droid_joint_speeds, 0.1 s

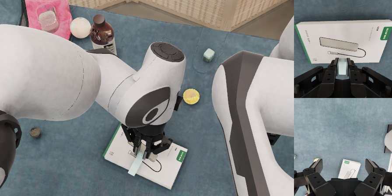R joints 0 -40 1 -153 1 111 45, 324 -243 302, -3 0 -100, -100 -1 3, 85. L joints -16 9 -22 -144 -7 132 -61, 277 -8 70, -36 10 -93, -29 -96 1, 17. Camera 18 -69 1003, 40 7 -91, 18 -98 0

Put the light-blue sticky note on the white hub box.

[0.00, 0.00, 0.00, 0.00, 0.00, 0.00, 0.00, 0.00, -0.01, 0.07, 0.01, -0.01, 0.03, 0.09, -0.04, 1.00]
